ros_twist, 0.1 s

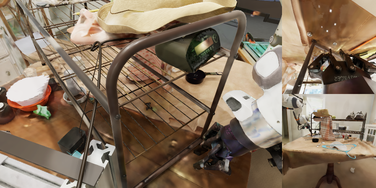R 519 621 46, 46 -9 -88, 17 98 -1, 35. Camera 661 892 496, 4 -76 -64, -100 -6 0

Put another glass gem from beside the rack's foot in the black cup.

twist: {linear: {x: 0.001, y: 0.001, z: -0.057}, angular: {x: 0.00, y: 0.00, z: 0.00}}
gripper: {position: 0.035}
